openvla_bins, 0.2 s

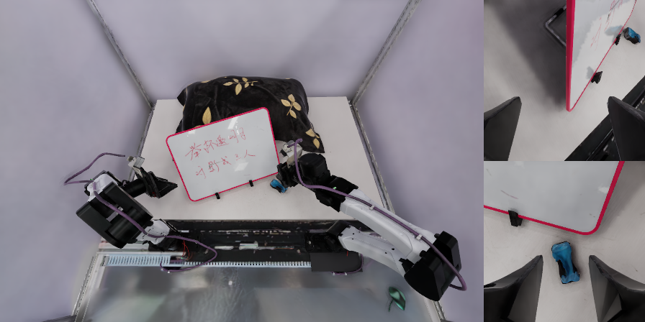R 158 43 787, -47 -30 83, 81 -52 28, 48. L -287 84 801, 71 -40 58, 66 10 -74, 85. Camera 855, -3 -49 -87

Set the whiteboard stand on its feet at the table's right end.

126 130 119 132 122 124 181 128 128 128 128 128 129 255
